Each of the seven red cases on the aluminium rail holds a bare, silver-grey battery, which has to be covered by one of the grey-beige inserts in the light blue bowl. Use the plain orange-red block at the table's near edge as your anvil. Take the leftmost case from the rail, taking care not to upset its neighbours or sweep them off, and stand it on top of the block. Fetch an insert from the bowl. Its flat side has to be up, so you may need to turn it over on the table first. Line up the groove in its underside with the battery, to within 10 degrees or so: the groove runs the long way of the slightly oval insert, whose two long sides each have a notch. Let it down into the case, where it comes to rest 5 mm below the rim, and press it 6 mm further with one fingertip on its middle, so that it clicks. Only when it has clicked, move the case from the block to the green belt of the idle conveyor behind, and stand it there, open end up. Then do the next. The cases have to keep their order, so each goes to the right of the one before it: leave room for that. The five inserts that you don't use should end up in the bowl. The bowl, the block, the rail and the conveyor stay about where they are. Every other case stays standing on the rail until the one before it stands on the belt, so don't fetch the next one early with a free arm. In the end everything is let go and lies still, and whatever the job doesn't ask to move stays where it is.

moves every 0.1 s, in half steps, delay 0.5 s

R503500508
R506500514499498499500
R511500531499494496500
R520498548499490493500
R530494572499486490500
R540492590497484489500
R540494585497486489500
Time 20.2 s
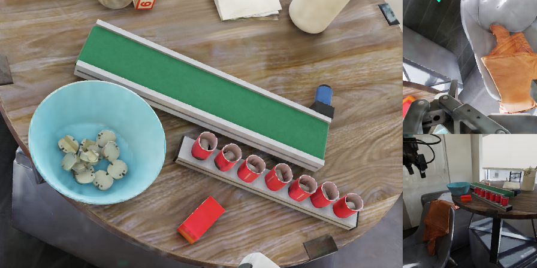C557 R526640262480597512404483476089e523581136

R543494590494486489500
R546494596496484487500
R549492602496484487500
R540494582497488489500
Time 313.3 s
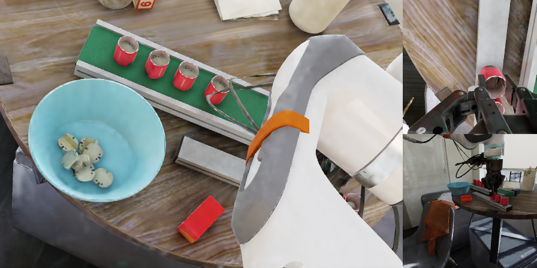C557 R594664326500600500524500597027e526585226

R421484449
R416490442
R415496441
R408500442
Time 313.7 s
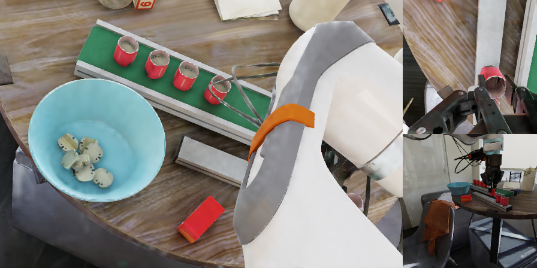C557 R590660326499600501523500597027e525583224

R408502445
R428504454504502496490
R435508455504502496490
R443510458504502496490
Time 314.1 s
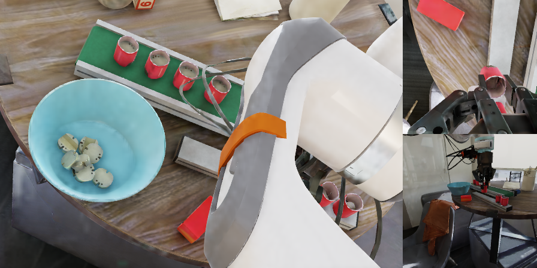C557 R578657322498600499523502597027e522579217

R457512463503502494490
R460512469503502494490
R466514472504502493490
R472512475504502493490
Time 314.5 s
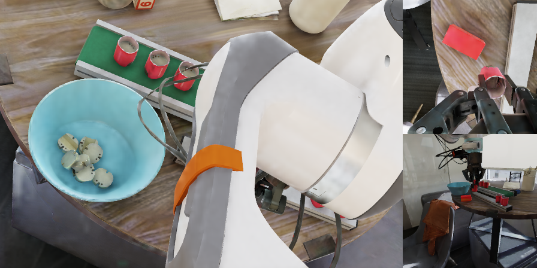C557 R567657317498600498524502597027e520575209

R476516476504502493490
R479516479503502494490
R484516482503502494490
R490518484504502493490
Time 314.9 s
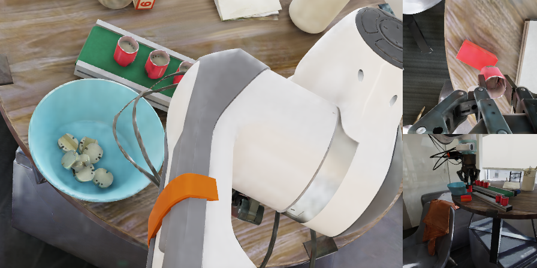C557 R561658314497600498524502597027e519573204

R493520487504502493490
R494520489504502493490
R494518489503502494490
R494512489503502494490
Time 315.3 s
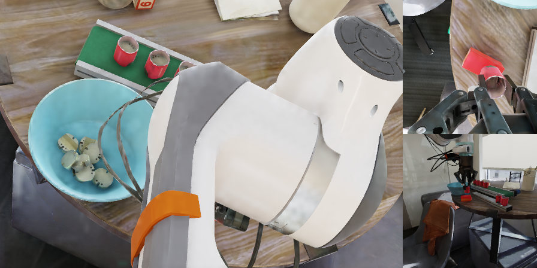C557 R558660313497600498524502597027e519572202

R496508490504500493490
R497504492504500493490
R496504490504500493490
R496504490503502494490
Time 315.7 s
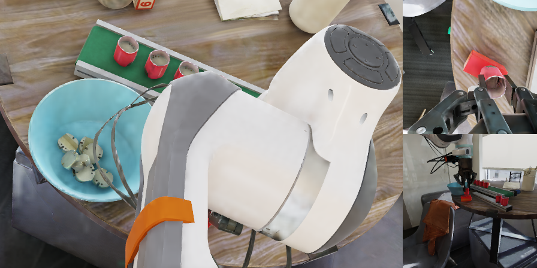C557 R558663312497600498524502597027e519572202

R496504490503502494490
R496502490
R497500492
R499500493
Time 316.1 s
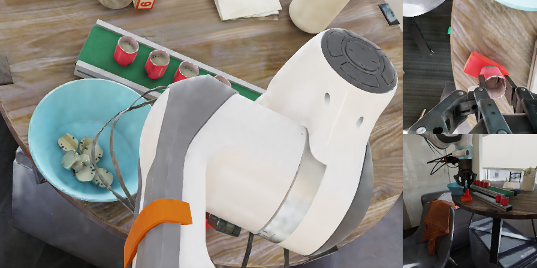C557 R558663313498600498524502597027e519572202

hold
hold
R504500501
R503500503
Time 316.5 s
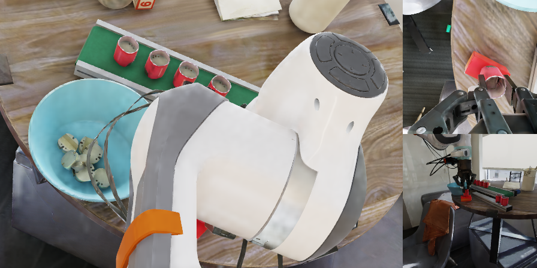C557 R557664312500600499524501597027e519572200

R501500504
R501500504
R501500504
R501500504
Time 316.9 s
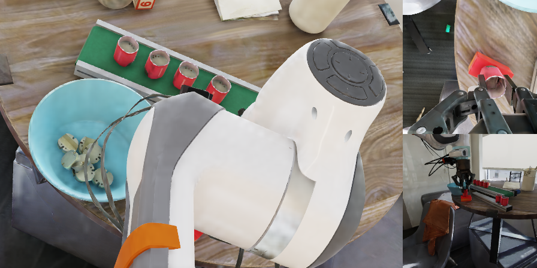C557 R557663311500600500525500597027e519571199

R501500504
R501500504
R501500504
R501500504
R501500504
R501500504
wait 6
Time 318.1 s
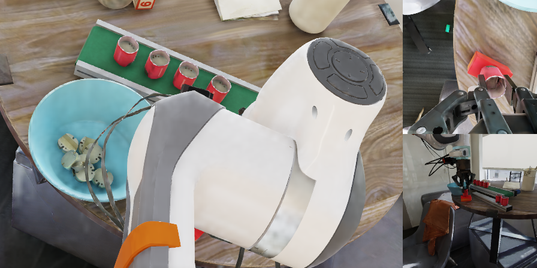C557 R557663311500600500525500597027e519571199

R500500497500500500527
R500500497500500500527
R500500497500500500527
R500500497500500500519
R497500497500498500510
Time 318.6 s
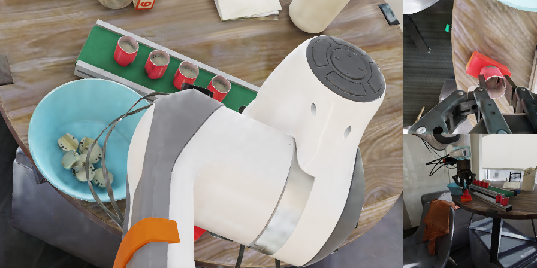C557 R557664312501600500525500597027e519572200

hold
hold
hold
hold
